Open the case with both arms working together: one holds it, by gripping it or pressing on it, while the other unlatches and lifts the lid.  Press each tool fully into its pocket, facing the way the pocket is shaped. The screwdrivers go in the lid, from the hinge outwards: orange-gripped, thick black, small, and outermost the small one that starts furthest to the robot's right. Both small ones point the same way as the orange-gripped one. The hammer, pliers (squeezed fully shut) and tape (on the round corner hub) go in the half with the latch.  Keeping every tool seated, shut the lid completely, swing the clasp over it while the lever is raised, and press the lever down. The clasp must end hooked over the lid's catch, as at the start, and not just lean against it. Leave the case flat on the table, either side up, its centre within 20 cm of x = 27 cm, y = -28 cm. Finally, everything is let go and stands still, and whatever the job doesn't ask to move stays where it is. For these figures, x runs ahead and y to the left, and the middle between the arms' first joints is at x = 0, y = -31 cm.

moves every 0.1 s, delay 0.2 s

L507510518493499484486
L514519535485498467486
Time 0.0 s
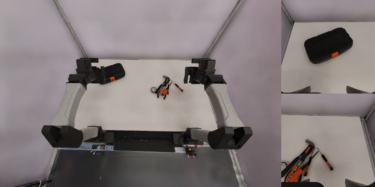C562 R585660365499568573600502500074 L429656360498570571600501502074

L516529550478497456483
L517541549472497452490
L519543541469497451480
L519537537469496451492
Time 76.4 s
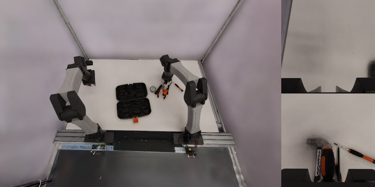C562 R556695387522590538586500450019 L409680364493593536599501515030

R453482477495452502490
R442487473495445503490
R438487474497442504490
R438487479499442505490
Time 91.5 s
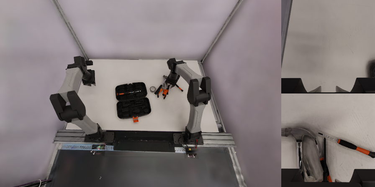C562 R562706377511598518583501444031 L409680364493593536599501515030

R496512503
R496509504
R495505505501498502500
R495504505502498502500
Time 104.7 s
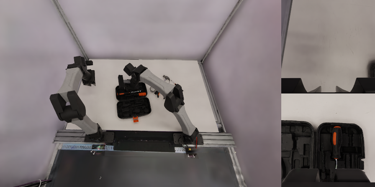C562 R484692357460591498481494598004 L409680364493593536599501515030

R505549496492501491500
R505542496493501492500
R505534496494501494500
R505533496494501494500
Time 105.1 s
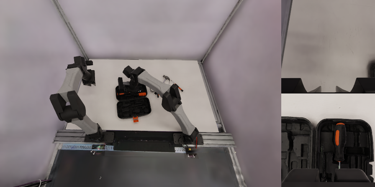C562 R485701356464593494481500598004 L409680364493593536599501515030

R506536496494500494500
R506539496494500493500
R507537496495500493500
R507536496495500493500
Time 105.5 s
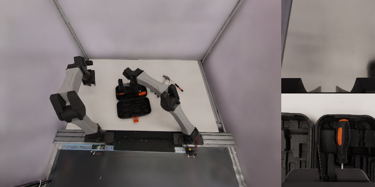C562 R485706356467594492481502598004 L409680364493593536599501515030

R507532496496500494500
R507530496496500495500
R507533496496500494500
R507535495495500494500
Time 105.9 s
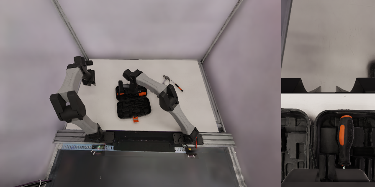C562 R486709356469594490482504598004 L409680364493593536599501515030

R508538495495500493500
R508538495495500493500
R508537495495500494500
R508537495495500494500
R508538495495500493500
R508537495495500493500
R508537495495500494500
R508537495495500494500
R508538495495500493500
R508537495495500493500
R508539495495500494500
R508539495495500494500
R508539495495500493500
R508539495495500493500
R508546495495500494500
R508547495495500493500
R508549495495500493500
R508549495495500493500
R508550495495500493500
R508551495495500493500
R508552495495500494500
R508553495495500494500
R508553495495500493500
R508553495495500493500
R508553495495500493500
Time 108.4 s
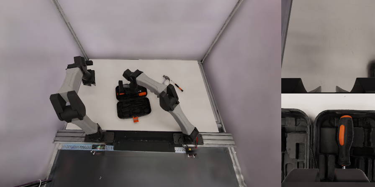C562 R486709356468594491482504598003 L409680364493593536599501515030

R508553495495500493500
R500500500500500500500
hold
hold
R500502500
R500502500
R500502500
R500502500
R500502500
R500502500
R500502500
R500502500
R500502500
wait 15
R499488501502500502500
R497475502504500505500
R490463500503498511500
R483450498503496517500
R487449495499494521514
R493453490495493524514
R501466491494494520520
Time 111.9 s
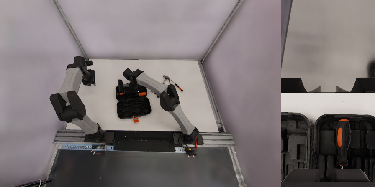C562 R484705356464593492481501598007 L409680364493593536599501515030

R506477496494496515510
R507482502496498512507
R507483502497498510500
R508481500498498509500
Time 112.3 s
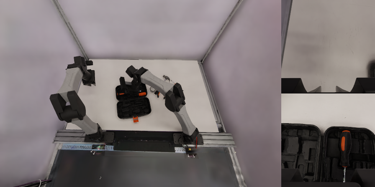C562 R483699353452586485477504597031 L409680364493593536599501515030

R505478500500498509500
R503477500501498508500
R501477501501498507500
R501478501501499507500
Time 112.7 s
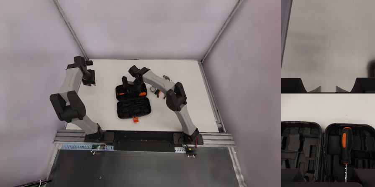C562 R485700352450585481476507597030 L409680364493593536599501515030

R501479502501499506500
R502479502501499506500
R502481502501499505500
R502487501501499504500
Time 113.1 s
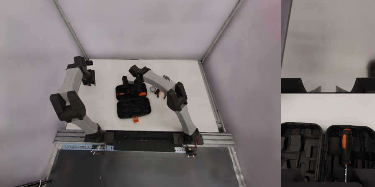C562 R485698352448583481475507597030 L409680364493593536599501515030

R501495499
R501502497
R501506497
R501506498
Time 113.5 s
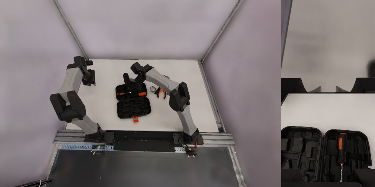C562 R485693353444581482475503597030 L409680364493593536599501515030

R500504499
R499503500
R500503500
R500503501
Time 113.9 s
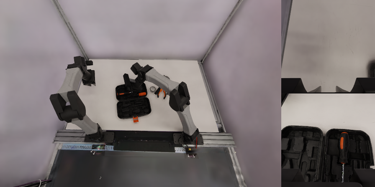C562 R485693353444581482474504597030 L409680364493593536599501515030

R500502501
R500502501
R499502501
R500502501
R500502501
R500502501
R499502501
R500502501
R500502501
R500502501
R499507503502496501500
R499513504503492503500
R501518503502491502500
R503521500500493501500
R504520499498495501500
R503519499497496500500
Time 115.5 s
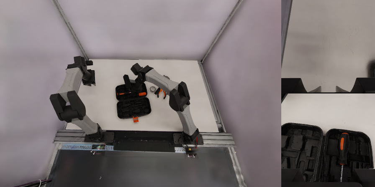C562 R485695354444581481469501595030 L409680364493593536599501515030

R502518498497497500500
R501516498497498500500
R501515497497499500500
R501516497496499499500
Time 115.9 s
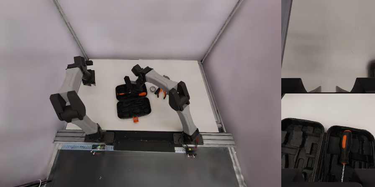C562 R486699354445581479466501594030 L409680364493593536599501515030

R501516497496499499500
R501514498496499499500
R501510498497499499500
R501507498
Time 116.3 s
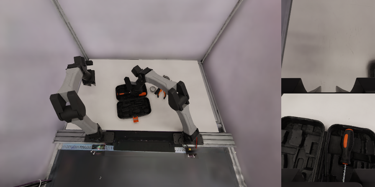C562 R486701353445581478466502594030 L409680364493593536599501515030

R501505498
R501505498
R501505498
R501504499
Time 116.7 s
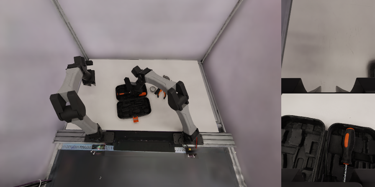C562 R486702353446581478466503594030 L409680364493593536599501515030

R501502499
hold
R500498499
R500498499
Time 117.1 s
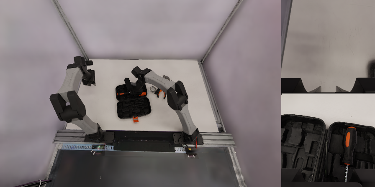C562 R486704353446581476465504594030 L409680364493593536599501515030

R501498499
R501498499
R500498499
R500498500
R500498500
R499498501
R499498501
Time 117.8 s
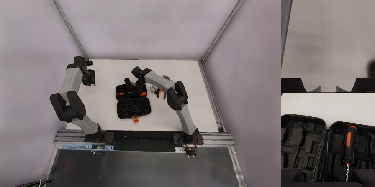C562 R487704353446581476465505594030 L409680364493593536599501515030

R499498501
R499498501
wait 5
R504501501500502498470
R507503502500504496470
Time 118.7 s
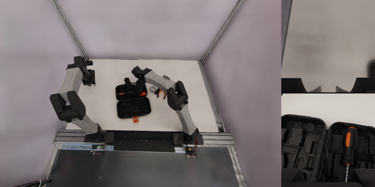C562 R486703353446581476465505594030 L409680364493593536599501515030

R507504503501506491484
R507505504503508488493
R508507504504510484493
R508511503504511482493
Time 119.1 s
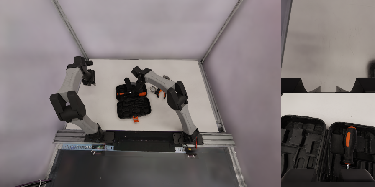C562 R487703354447582477467505594008 L409680364493593536599501515030

R508513499503510480493
R509513498503511479493
R507511500503509483493
R505509500503507487493
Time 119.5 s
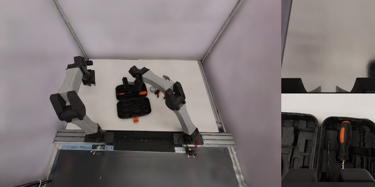C562 R487704356456588484475505597008 L409680364493593536599501515030

R502507501503505490493
R499506501503504492493
R499506500502503493493
R501506498502503494493
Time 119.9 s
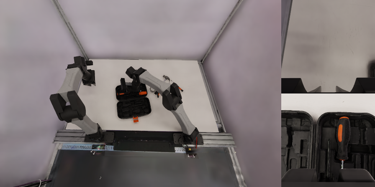C562 R487705356463592488480505598008 L409680364493593536599501515030

R503507498501502495493
R503507498501502495493
R503507498501502496493
R503507498501502496493
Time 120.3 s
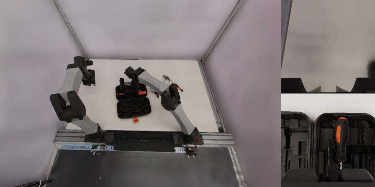C562 R486705357464593489481504598008 L409680364493593536599501515030

R502506497500501497493
R501506497
R501506497
R502505498
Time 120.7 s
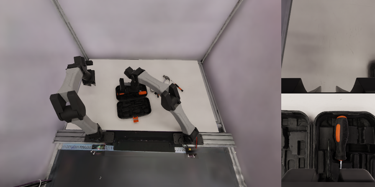C562 R487705357466594491482503598008 L409680364493593536599501515030

R502504499
R502503500
hold
hold
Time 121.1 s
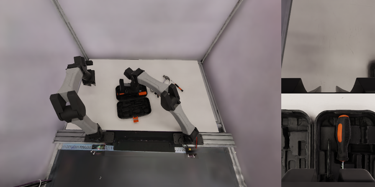C562 R487706356467594490483504598008 L409680364493593536599501515030

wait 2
R500502500501499500493
R500503500501497500493
R500504500
R501502502
R501502502
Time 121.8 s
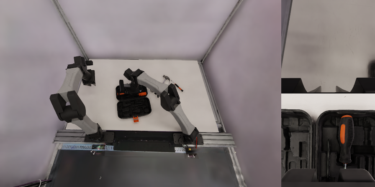C562 R487708355468594489482505598008 L409680364493593536599501515030

R501500502
R501498502
R501497502
R501497502
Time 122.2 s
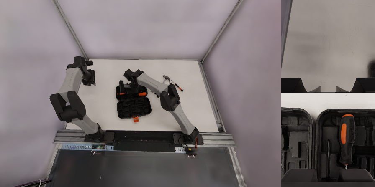C562 R487709355468594489481505598008 L409680364493593536599501515030

R501496502
R501497502
R501497502
R501497502501499500514
R501497502501499500510
R501497502501499500509
R501496501500500500495
R500496501
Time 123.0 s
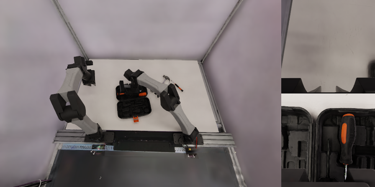C562 R487709355468594489480504598018 L409680364493593536599501515030

R500496500
R499496500
R499496500
R498496501
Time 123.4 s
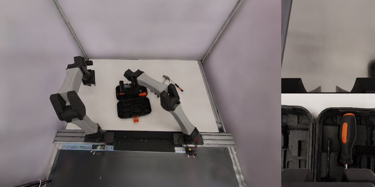C562 R487709355469594489480505598016 L409680364493593536599501515030

R498496502
R497497502
hold
hold
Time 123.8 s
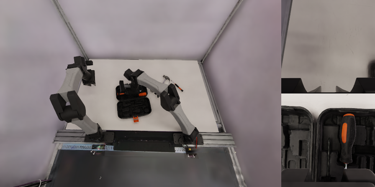C562 R487708355468594489480504598016 L409680364493593536599501515030

R501502500
R501502500
R500502500
R500502499
R500502500
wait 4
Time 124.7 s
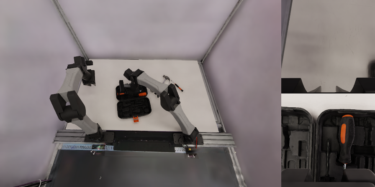C562 R487708356468594490480504598016 L409680364493593536599501515030

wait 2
R499489501502500502500
R498479502503500504500
R496479500503500504500
R494479499503500504500
R494479500504500504494
R495479501503501504494
R496480500503501504500
R495480501504500504500
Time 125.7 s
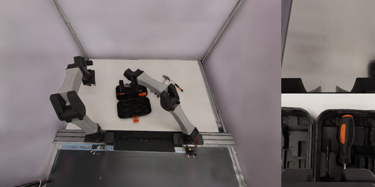C562 R487708356468594489480504598011 L409680364493593536599501515030

R495481501504500504500
R495481501504500504500
R495481501503500504500
R496484500503500503500
R496490500502500502500
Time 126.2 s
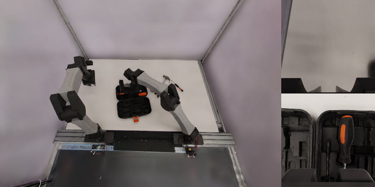C562 R487707356467594490481504598008 L409680364493593536599501515030

R497498500
R498503499
R499504500
R499504500
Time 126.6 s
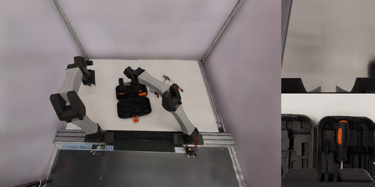C562 R486702356465593492481501598008 L409680364493593536599501515030

R499504500
R500504500
R500504500
R501504500
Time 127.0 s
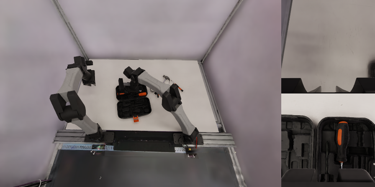C562 R485702356464593493481500598008 L409680364493593536599501515030

R501504500
R501504500
R501504500
R501504500
R501504500
R501503500
R501503499
R501503499
R501504500
R501503500
R501503500
R501503499
R501503500
R501503499
R501503499
R501503500
R501503500
R501503500
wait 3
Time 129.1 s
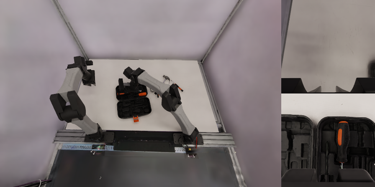C562 R485703356465593492481501598008 L409680364493593536599501515030

R500500500500499500491
R500500500500500500491
hold
hold
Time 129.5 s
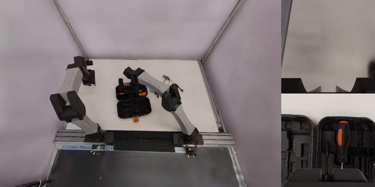C562 R485703356465593492481501598000 L409680364493593536599501515030

hold
R501507499499500499500
R502513498498499498500
R502518498497499497500
R502521498497500497500
R502520499497500497500
R502517499498500497500
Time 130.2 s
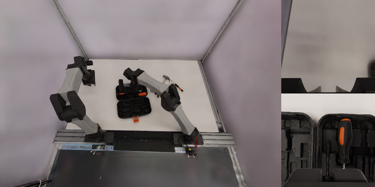C562 R486707355467594490481503598000 L409680364493593536599501515030

R504523498497499496500
R505528498497499495500
R505532497496499494500
R505532497496499494500
R506535497496499494500
R507538496496499493500
R507541496495499493500
R508543496495499492500
R509546496495499492500
R509547496495499492500
R509547496495499492500
R509547496495499492500
R509547496495499492500
R509547496495499492500
R509547496495499492500
R509547496495499492500
R509547496495499492500
R509547496495499492500
R509523495496499494500
R508499494498500497500
R509478493499500499500
R509457492501500501500
R508438497503506503500
R506421503505512506500
R511423513506527507514
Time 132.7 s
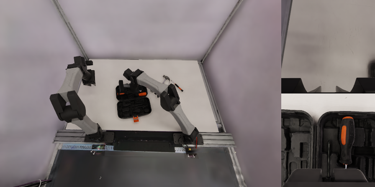C562 R487707354469594489481505598000 L409680364493593536599501515030

R523435518504539504508
R539457517499549500513
R547472522496555498500
R552479521494559496515
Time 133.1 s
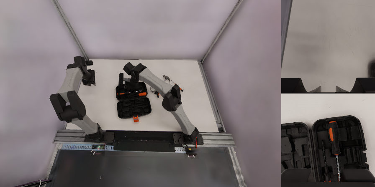C562 R488693358465594499503502600009 L409680364493593536599501515030

R552481518494560496505
R547481521496560498513
R542482525498559499509
R542483525500559500506
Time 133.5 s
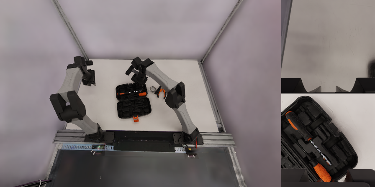C562 R503692368473596511556506583023 L409680364493593536599501515030

R543484525502560501500
R545490522502560501500
R546491520503560502500
R545485522506560502500
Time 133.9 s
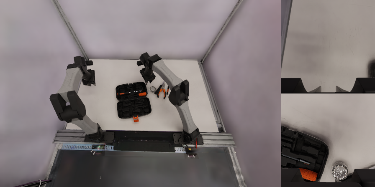C562 R517693376486597520592505539031 L409680364493593536599501515030

R542477527510560503500
R540474529511555503500
R540476527510549503500
R540483525508536502500
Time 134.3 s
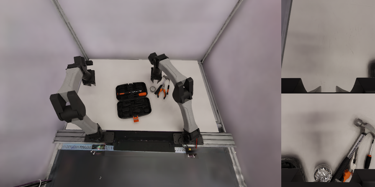C562 R533697382503598522599501483031 L409680364493593536599501515030

R540490523505526500500
R538500523502517500500
R536510524500511499500
R525512514498507499500
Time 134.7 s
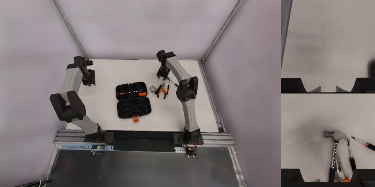C562 R547697390511596524586503450031 L409680364493593536599501515030

R514506505498504499500
R505495500
R500488500
R499488500
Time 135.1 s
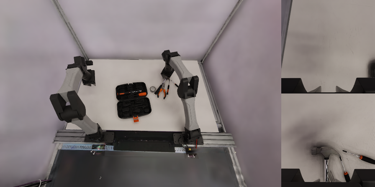C562 R555703395514597521582501443031 L409680364493593536599501515030

R499489500
R499492499
R499494499
R499495499
